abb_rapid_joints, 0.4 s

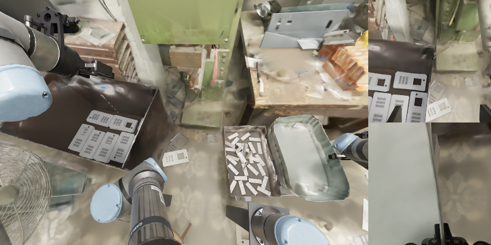R joints -128 -118 -124 -24 104 -44, 354 -657 -50, 19 16 -97, 12 -98 -13, 6. L joints -45 -52 -111 -85 70 41, 373 352 430, 49 0 -87, 0 -100 0, 88. Camera 64 -9 760, 44 15 -88, 15 -98 -9
T_ROB_R: MoveAbsJ [-127.6,-118.2,-124.1,-24.2,103.8,-43.5], vmax, fine, tool0;
T_ROB_R: g_MoveTo 6.4;
T_ROB_L: MoveAbsJ [-44.7,-52.0,-111.1,-85.3,69.6,40.7], vmax, fine, tool0;
T_ROB_L: g_MoveTo 87.6;

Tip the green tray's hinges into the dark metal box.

T_ROB_R: MoveAbsJ [-127.5,-119.4,-124.4,-22.8,103.8,-43.4], vmax, fine, tool0;
T_ROB_R: g_MoveTo 0.0;
